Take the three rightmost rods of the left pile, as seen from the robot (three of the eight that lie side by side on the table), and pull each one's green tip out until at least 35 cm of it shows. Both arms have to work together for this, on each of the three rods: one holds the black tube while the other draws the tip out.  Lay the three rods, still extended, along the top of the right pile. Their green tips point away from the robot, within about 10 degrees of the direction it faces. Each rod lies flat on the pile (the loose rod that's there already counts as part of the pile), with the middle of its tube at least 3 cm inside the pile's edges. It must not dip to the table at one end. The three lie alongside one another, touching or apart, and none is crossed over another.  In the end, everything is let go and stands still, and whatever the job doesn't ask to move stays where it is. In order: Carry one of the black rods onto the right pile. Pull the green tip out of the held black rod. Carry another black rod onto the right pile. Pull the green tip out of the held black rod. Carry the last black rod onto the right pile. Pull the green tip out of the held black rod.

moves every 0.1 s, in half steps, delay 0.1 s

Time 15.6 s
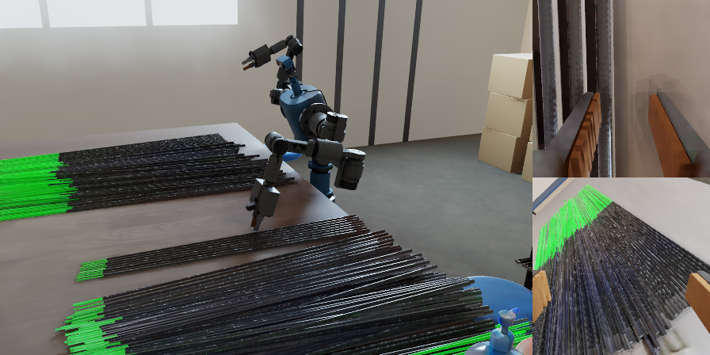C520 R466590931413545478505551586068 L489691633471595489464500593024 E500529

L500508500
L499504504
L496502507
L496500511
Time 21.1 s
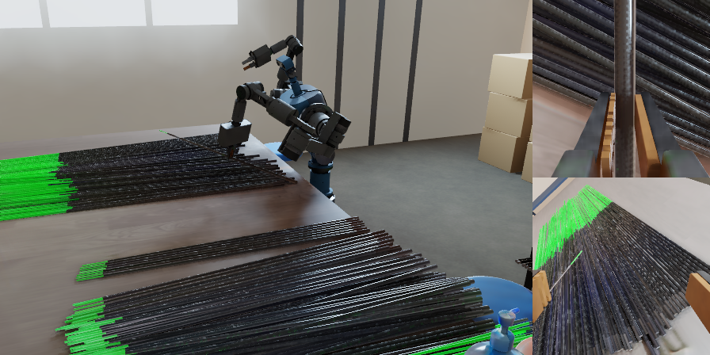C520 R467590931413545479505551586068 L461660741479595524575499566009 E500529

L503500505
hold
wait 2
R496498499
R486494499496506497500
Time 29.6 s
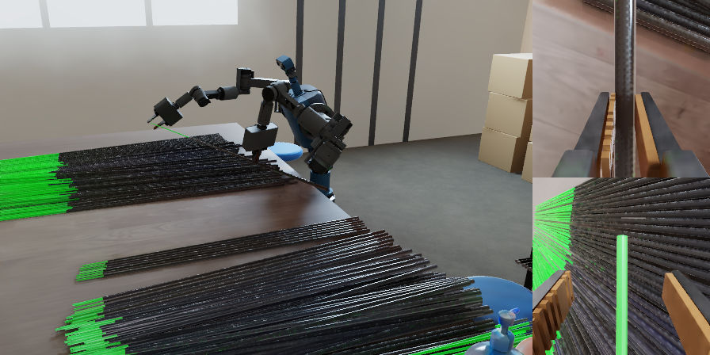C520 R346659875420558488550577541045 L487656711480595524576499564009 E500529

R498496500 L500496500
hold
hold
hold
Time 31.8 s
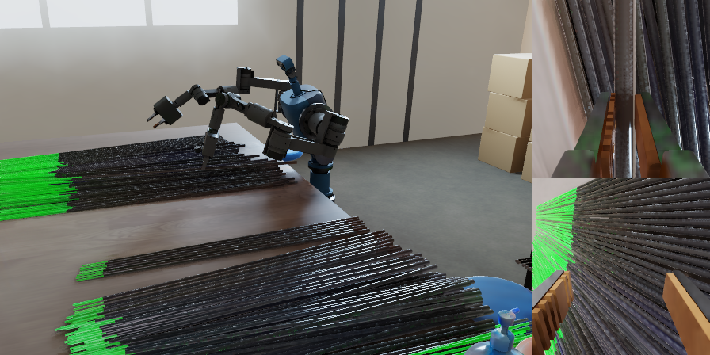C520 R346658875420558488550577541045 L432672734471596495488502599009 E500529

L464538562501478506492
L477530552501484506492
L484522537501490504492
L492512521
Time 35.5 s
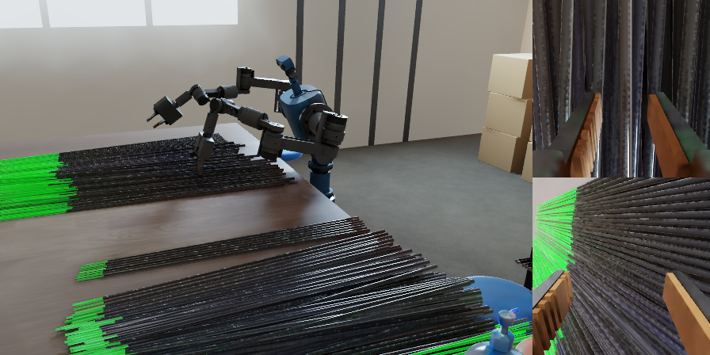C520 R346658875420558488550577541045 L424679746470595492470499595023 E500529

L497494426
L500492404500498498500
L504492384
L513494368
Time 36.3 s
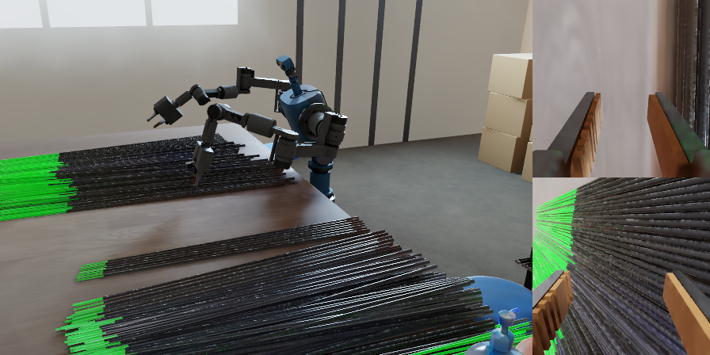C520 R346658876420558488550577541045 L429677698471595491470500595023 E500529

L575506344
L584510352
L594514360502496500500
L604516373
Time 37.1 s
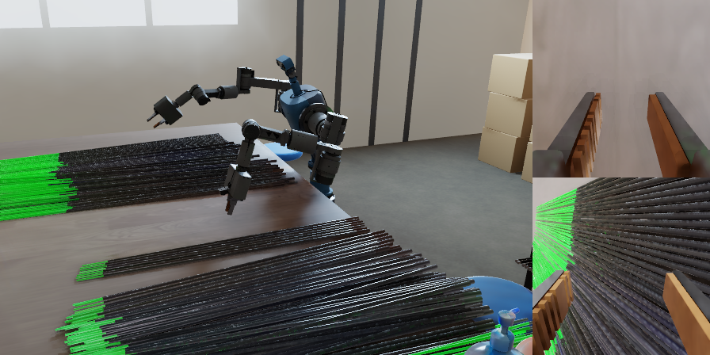C520 R346658876420558488550577541045 L468682643471595490467500594023 E500529

L593518444
L580516458502496500500
L564514468
L545510479
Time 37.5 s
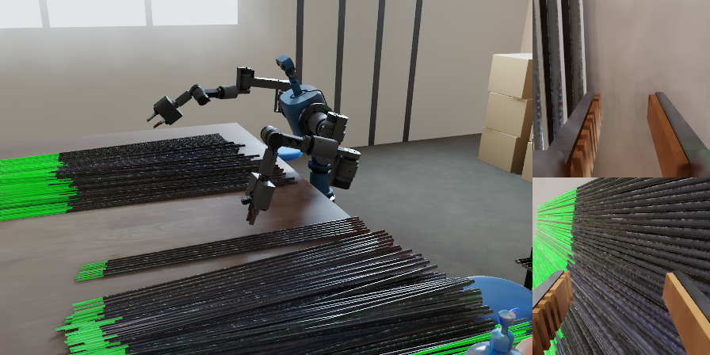C520 R346658875420558488550577541045 L487686632471595490465500594023 E500529

L527506489
L509502496
hold
hold
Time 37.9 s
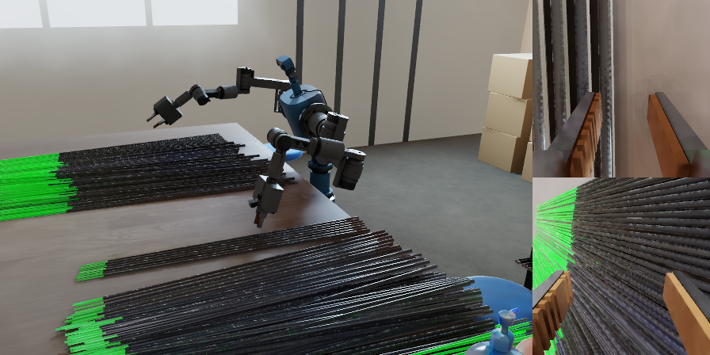C520 R346658875420558488550577541045 L492687630471595489465499594023 E500529

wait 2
L500508500
L500518498
L502520498
L502518500
L500518500
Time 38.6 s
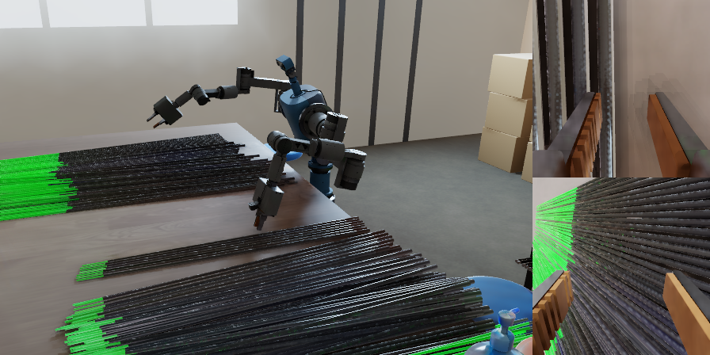C520 R346658875420558488550577541045 L492690630471595489465499594023 E500529

L500516500
L500512500
L500508500
L499504504
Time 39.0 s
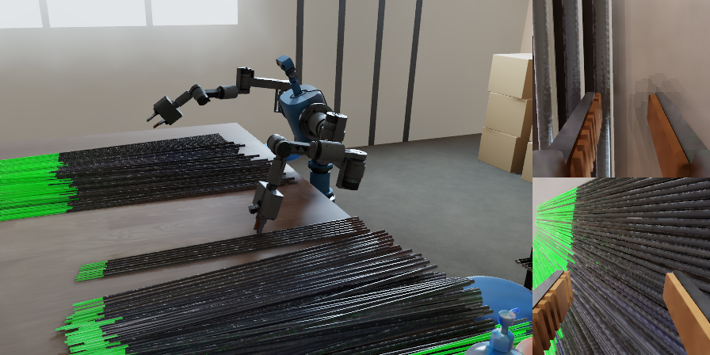C520 R346658875420558488550577541045 L492692630471595489465499594023 E500529

L498502510
L498502512
L496502511
L496500511
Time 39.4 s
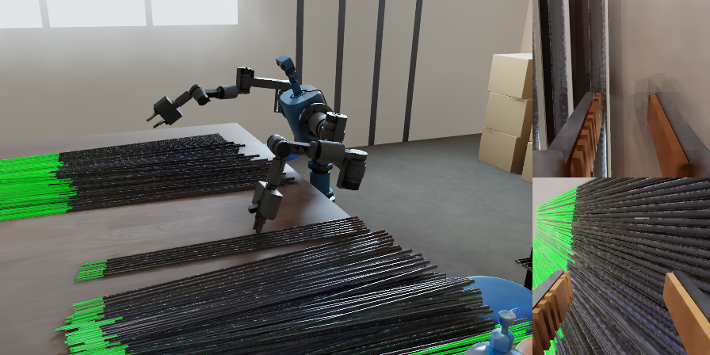C520 R346658875420558488550577541045 L491693631470595489465500594023 E500529

L498500512
L501492504
L503484497
L504484491
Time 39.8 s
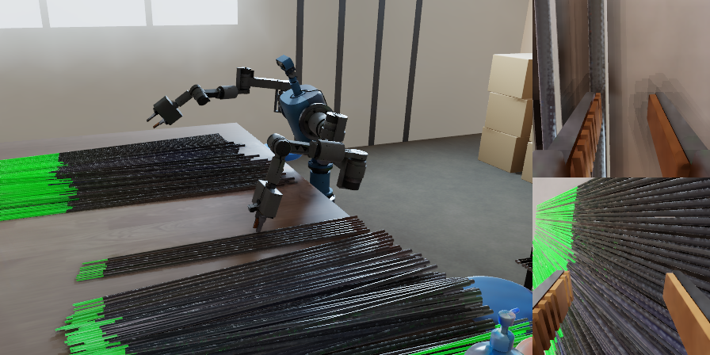C520 R346658875420558488549577541045 L491692633471595489465500594023 E500529

L505484485
L505486485
L505486487
L504492493
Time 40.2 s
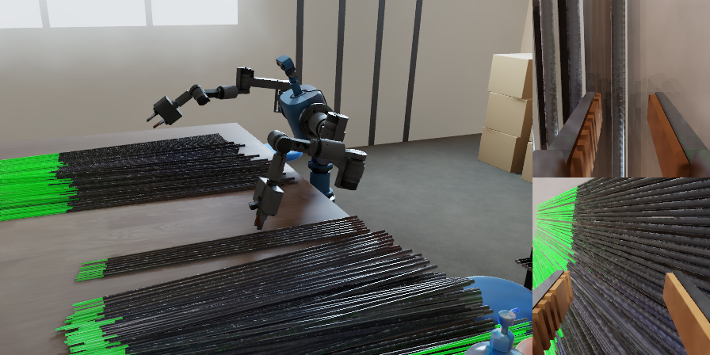C520 R346658875420558488549577541045 L492689630471595489465499594023 E500529

hold
hold
hold
L500510502
L497520503
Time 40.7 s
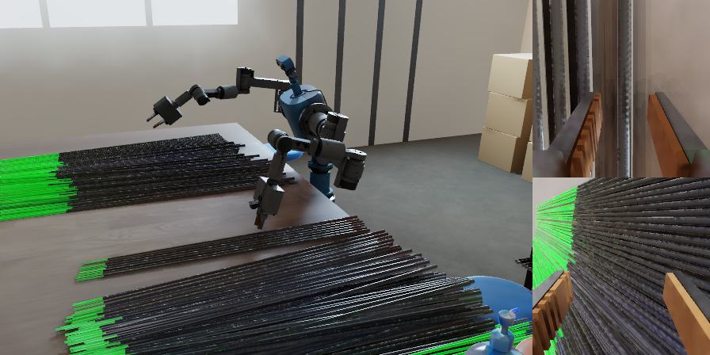C520 R346658875420558488549577541045 L492688630471595489465499594023 E500529

L500522502
L502522500
L500514500
L500510500
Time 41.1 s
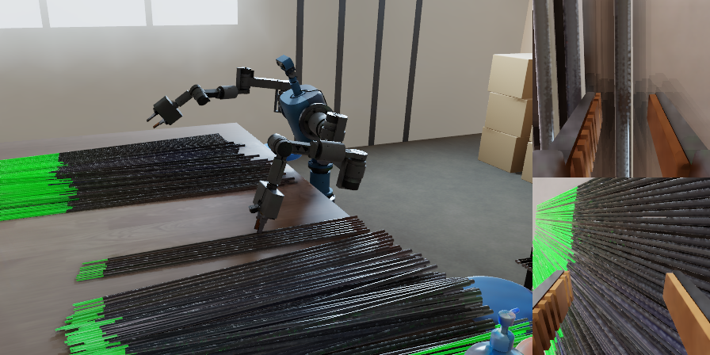C520 R346658875420558488549577541045 L492692630471595489465500594023 E500529

L500512500
L502512500
L502510500
L500504500500500500478
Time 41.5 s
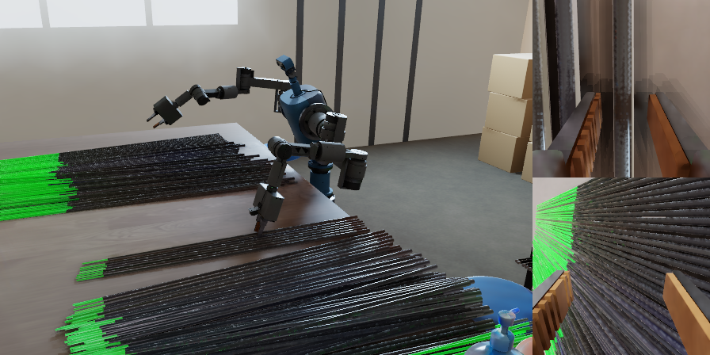C520 R346658875420558488549577541045 L492694630471595489465500594023 E500529

L500500500500500500478
L500500500500500500492
L500502498500500500492
L500502498500500500492
L500488500
L500476500
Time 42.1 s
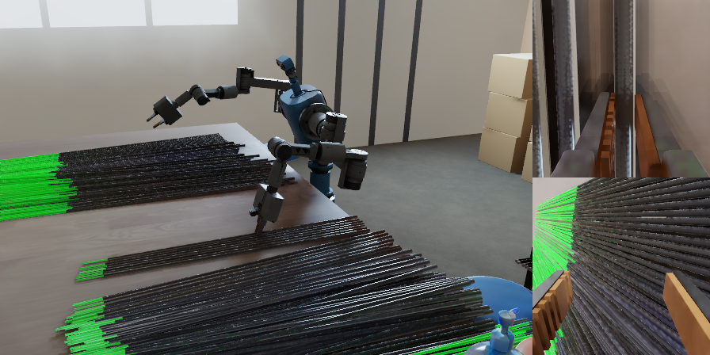C520 R346658875420558488549577541045 L492694630471595489465499594009 E500529

L500474500
L500474500
L500472498
L500474498
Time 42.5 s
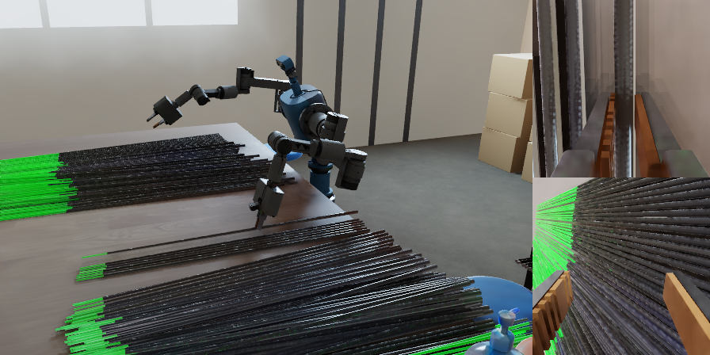C520 R346658875420558488549577541045 L492689630471595490465499594009 E500529

L500486500
hold
hold
hold
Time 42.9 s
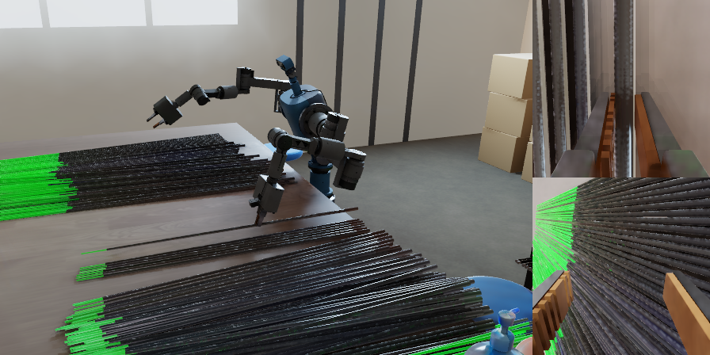C520 R346658875420558488549577541045 L492686630470595490465499594009 E500529

L485494511500506500492
L447480548502518502492
L403462600503536507492
L375446651504552509492
L370432693504562509492
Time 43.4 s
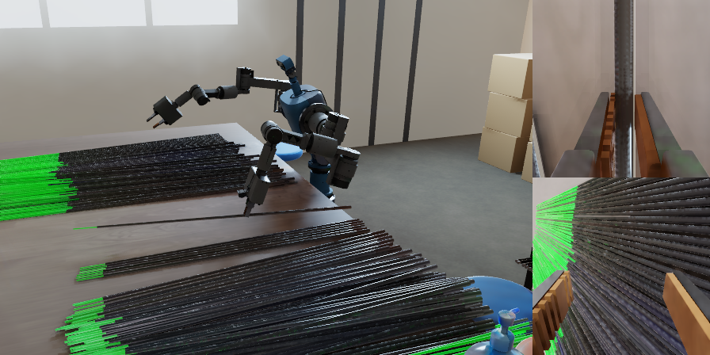C520 R346658874420558488549577541045 L478681645466594497483497599009 E500529

L386428727500570508492
L416430750499574506492
L452440752498574500492
L488454739495572497492
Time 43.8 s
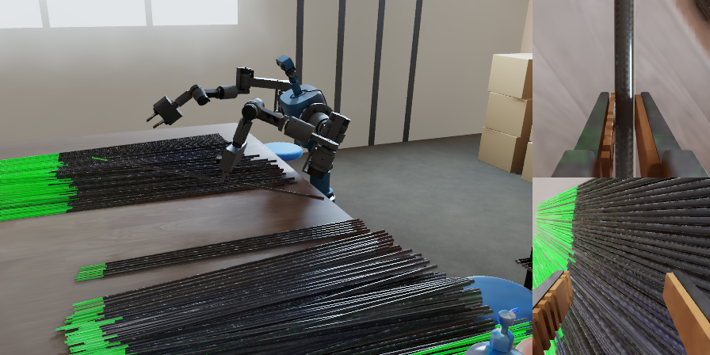C520 R346658874420558488549577541045 L457666694465592517534496594009 E500529

L518468711491564496492
L535482671491554496492
L536492620493540494492
L524498570495524497492
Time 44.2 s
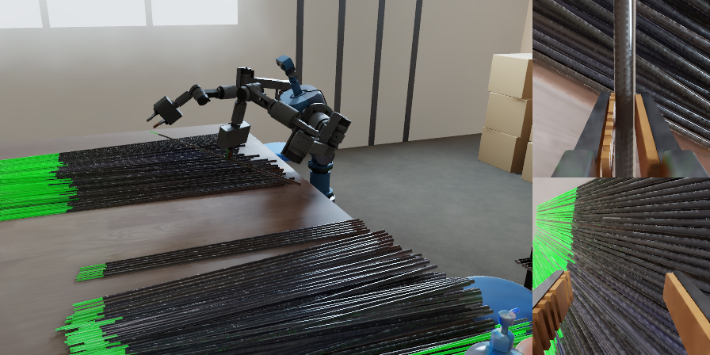C520 R346658875420558488550577541045 L460660735478594525572499570009 E500529

L509502524498508500492
L501500504
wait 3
R508502489
R532504464501498496500
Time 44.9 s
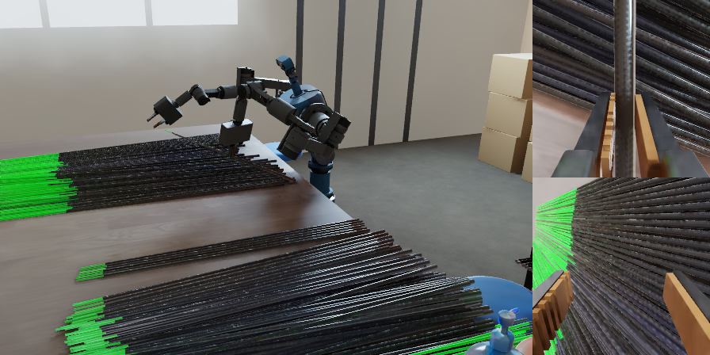C520 R346658875420558488550577541045 L462659741480595524576499564009 E500529

R559506433
R581502415501498496500
R595500416
R598494422502500502500
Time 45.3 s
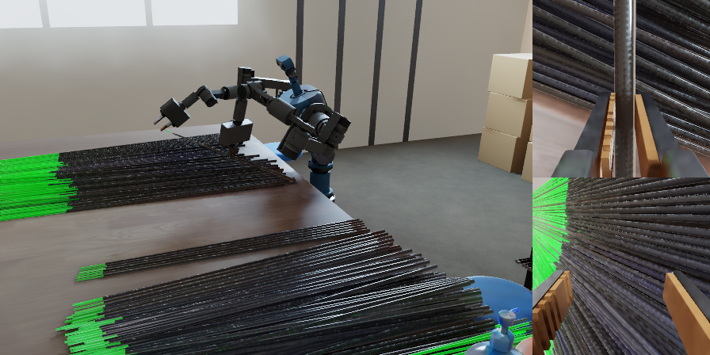C520 R363659859422561488552575541045 L462659741480595524576499564009 E500529

R592490433
R573490452499500504500
R547492473
R516496491
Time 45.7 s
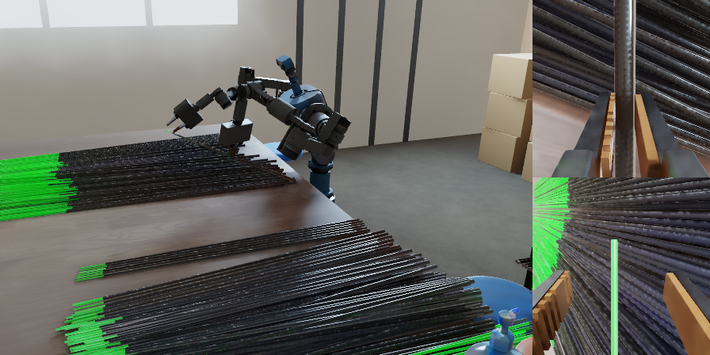C520 R378657848420559488550576541045 L462659741480595524576499564009 E500529

hold
hold
hold
hold
R492506498500500500468
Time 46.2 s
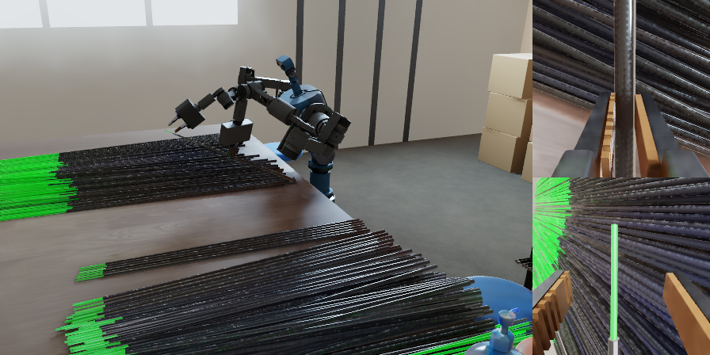C520 R379656848420559488550576542045 L462659741480595524576499564009 E500529

R487512495500500500468
R486512491500500500490
R484514490
R484516490
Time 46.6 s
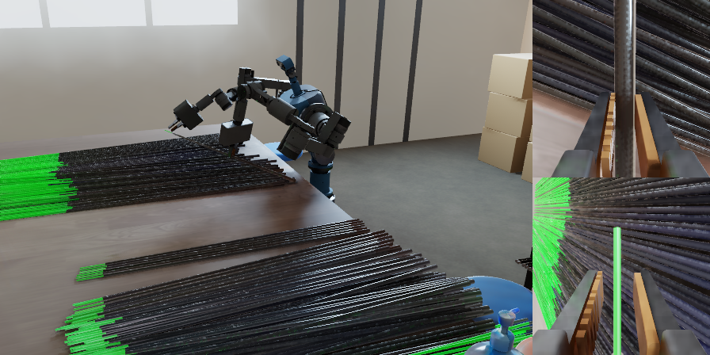C520 R376658847420559488550576541014 L462659741480595524576499564009 E500529

R484514490
R484514490
R486514491
R493508496500500500486
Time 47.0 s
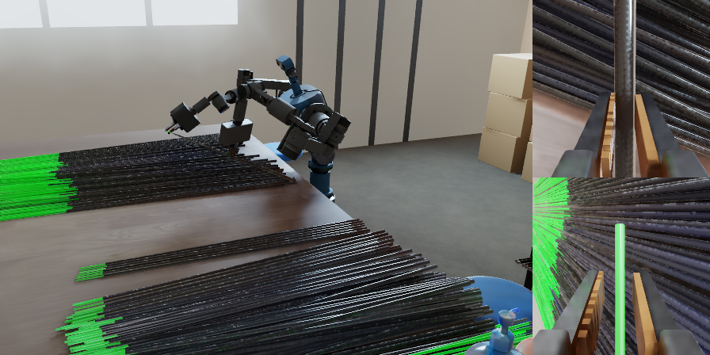C520 R373661845420559488550576541014 L462659741480595524576499564009 E500529

R498502498500500500486
hold
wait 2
R492502509 L508500491
R487500516 L513500484
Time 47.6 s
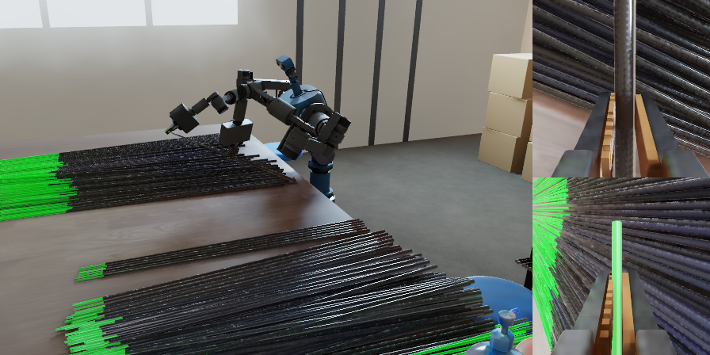C520 R372661845420559488550576541003 L462659741480595525576499565009 E500529

R484500519 L514500481
R483500521 L517500479
R483500521 L517500479
R481502521 L517502479
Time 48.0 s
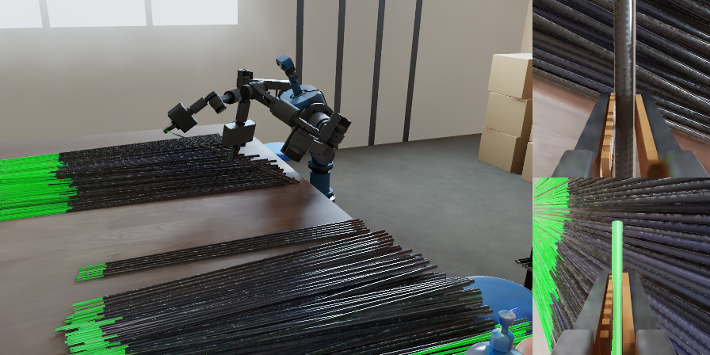C520 R369661848420559488549576542003 L466659737480595525576499565009 E500529

R483502521 L517500479
R483500521 L519500479
R481500521 L517500479
R481502521 L517500479
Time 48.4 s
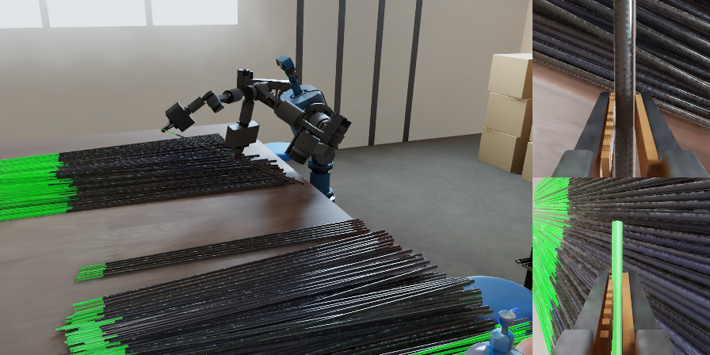C520 R365661853420559488549576542003 L469659733480595525576499565009 E500529

R484500519 L517500479
R483500521 L517500479
R483500521 L517500479
R483500521 L517500479
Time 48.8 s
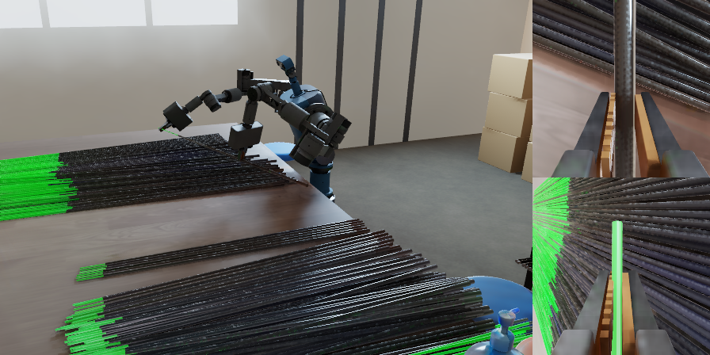C520 R361661857420559488549576542003 L473659728480595525576499565009 E500529

R483502521 L517500479
R481502521 L517500479
R481500521 L516500481
R484500519 L518500481
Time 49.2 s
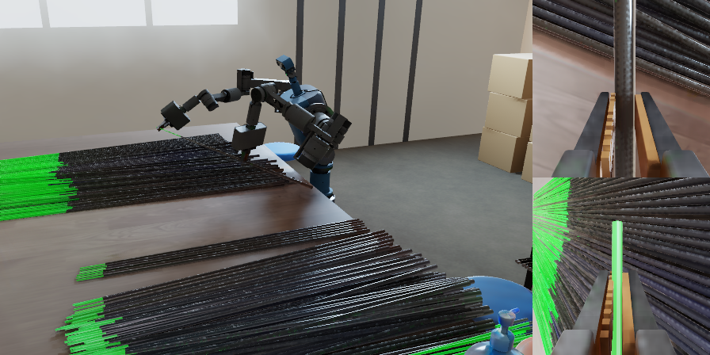C520 R357662862420559488550576542003 L477659723480595525576499565009 E500529

R484502519 L519500479
R483502521 L517500479
R483500521 L517500479
R481500521 L517502479
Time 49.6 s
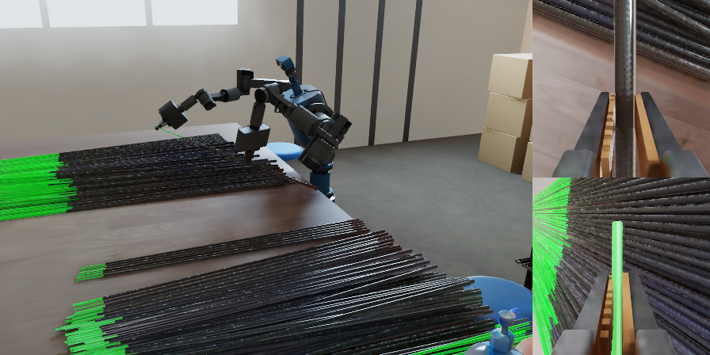C520 R354662866420559488550576542003 L480659720480595525576499565009 E500529

R482500519 L517502479
R486502518 L516500481
R491500512 L511500488
R492500511 L508500489
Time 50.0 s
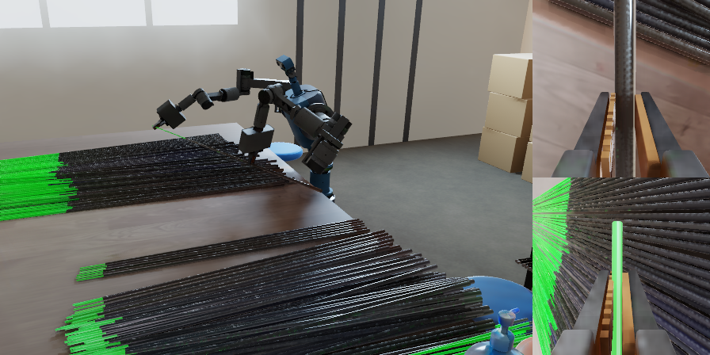C520 R351662870420559488550576542003 L484659716480595525576499564009 E500529

R489500512 L511500488
R489500512 L511500486
R492502507 L506500491
R495502505 L506500493
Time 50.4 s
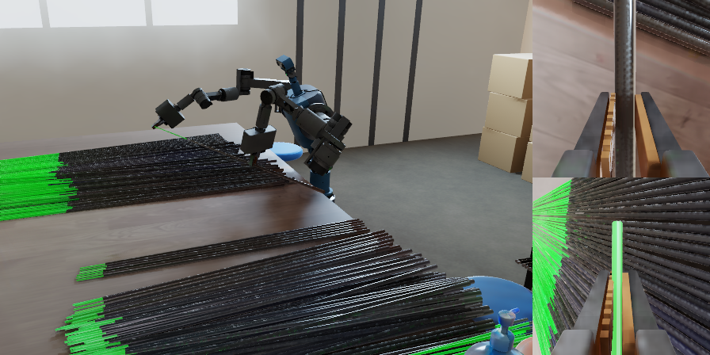C520 R349662872420559488550576542003 L486659713480595525576499564009 E500529

R492500509 L508500491
R492500509 L508500491
R492500509 L506500491
R495500505 L503500495
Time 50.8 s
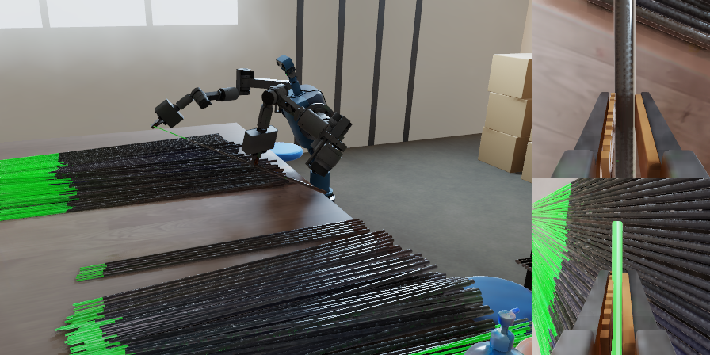C520 R347662874420559488550576542003 L487659711480595525576499564009 E500529

R497492504500500500540 L503492496
R497486504500500500540 L505484495
R498478502500500500522 L503478496
R500474500 L500476500
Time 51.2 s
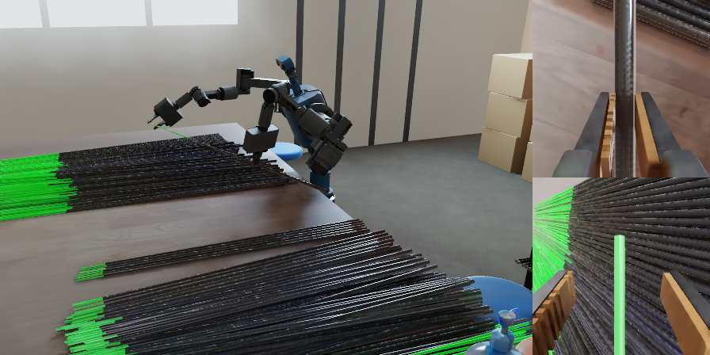C520 R346660876420559488550576541043 L488657711480595525577499564009 E500529

R500484498 L500486500
hold
hold
hold
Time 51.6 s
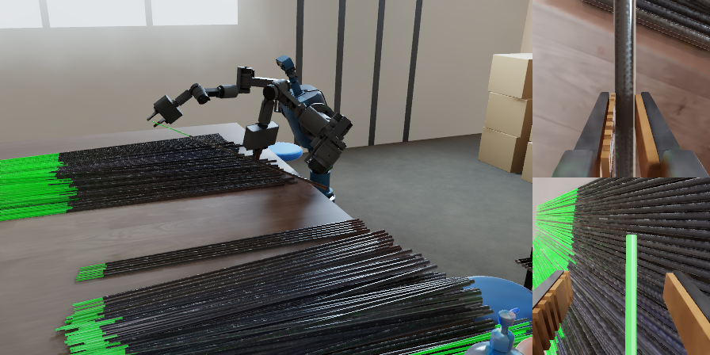C520 R346657876420559488550576541045 L488655711480595525577500564009 E500529

L496500499498498500492
L486500499498492498492
L472502498499484496492
L458504497497476495492
L443508498495470495492
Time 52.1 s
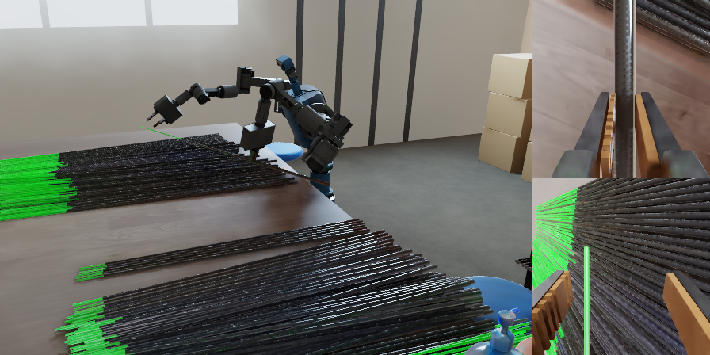C520 R346657875420559488550576541045 L484655710480596522570499571009 E500529

L434510503495466495492
L425514509495462497492
L419518514495460497492
L416524521496458499492
